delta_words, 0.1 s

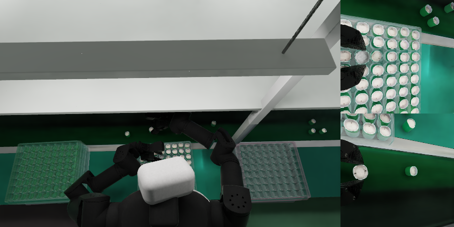R -110 1265 466, -49 87 -3, -6 1 100, 30. L -47 1248 289, 50 86 3, 7 0 -100, 29. Camera 1334, 0 91 41, 100 0 0

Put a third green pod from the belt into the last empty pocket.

R right 3 up 23 near 11 tipaway 0 close 12 L left 28 up 12 near 10 tipaway 0 close 9
